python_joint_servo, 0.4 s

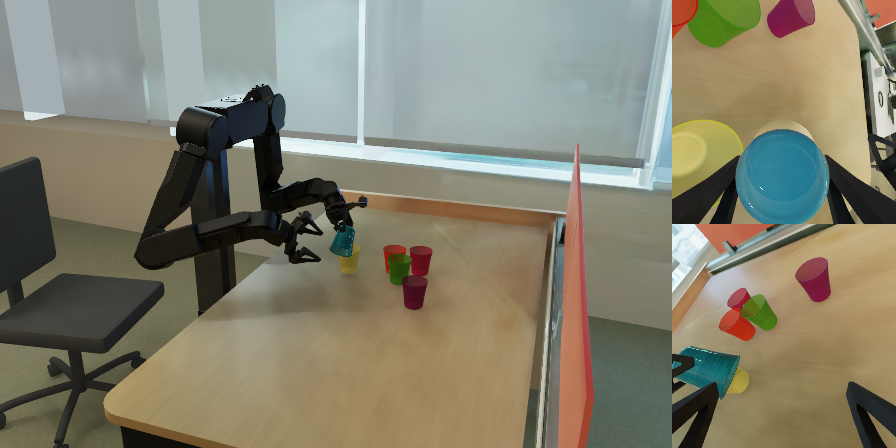R joints 12 27 16 -126 -49 -17 39, 335 -153 179, 74 48 -46, 25 -84 -47, 97. L joints -2 -11 -22 119 52 33 -57, 350 49 146, 51 -63 -58, -3 -69 72, 61. Camera 935 -1673 843, -32 88 -34, 94 34 0
right.servo_j([0.208, 0.478, 0.273, -2.195, -0.852, -0.292, 0.684])
right.gripper.move(0.097)
left.servo_j([-0.028, -0.187, -0.377, 2.068, 0.901, 0.568, -1.000])
left.gripper.move(0.061)

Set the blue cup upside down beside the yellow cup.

right.servo_j([0.277, 0.655, 0.233, -2.179, -0.519, -0.224, 0.593])
right.gripper.move(0.100)
left.servo_j([0.186, -0.209, -0.783, 1.991, 0.490, 0.624, -1.187])
left.gripper.move(0.058)
